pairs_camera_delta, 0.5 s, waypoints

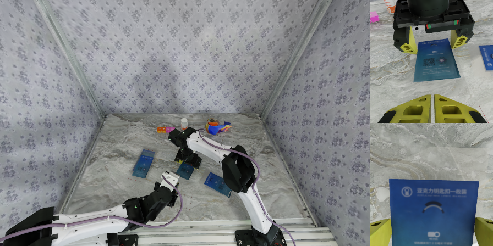R 19 221 838, 6 67 74, 92 25 -30, 75. L -47 264 704, 40 -25 88, 88 38 -30, 0. Camera 811, 1 -68 -73

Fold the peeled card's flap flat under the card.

R: position x=-1 y=-23 z=-17 rotation rx=+2.9 ry=+1.3 rz=+3.7 grip=-10 | L: position x=+4 y=-8 z=+1 rotation rx=+0.9 ry=+0.4 rz=-1.8
